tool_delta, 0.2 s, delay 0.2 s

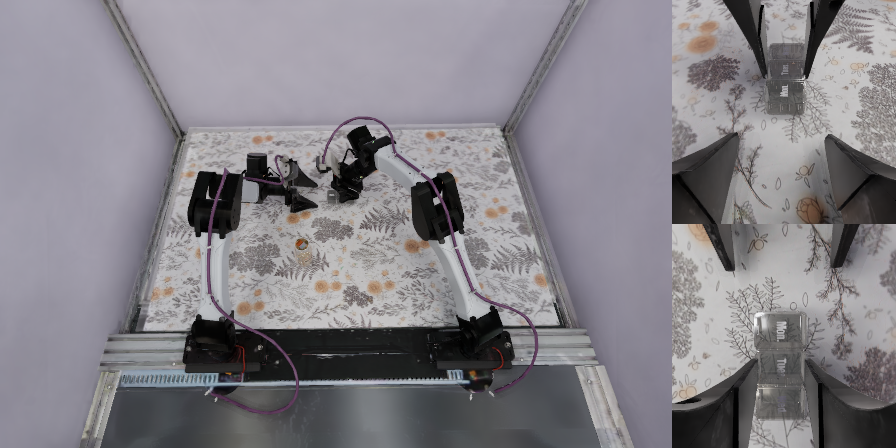R 7 939 656, -64 77 -2, -1 1 100, 39. L -74 938 657, 99 12 5, 4 2 -100, 72. Camera 966, -1 86 51, 100 1 0

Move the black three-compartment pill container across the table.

R500500500500500500483 L500504502498501498499
